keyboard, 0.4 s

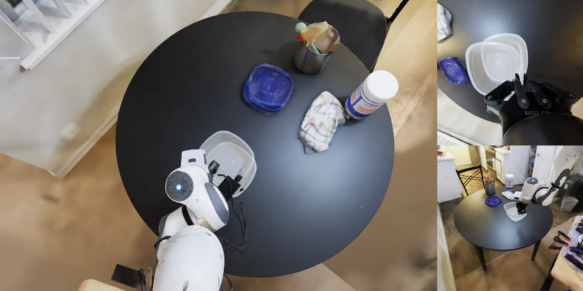R -29 1084 188, 17 96 22, -62 28 -73, 14. Camera 1206, 0 96 26, 100 0 0

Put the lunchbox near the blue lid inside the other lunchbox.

> d9 s8 x14
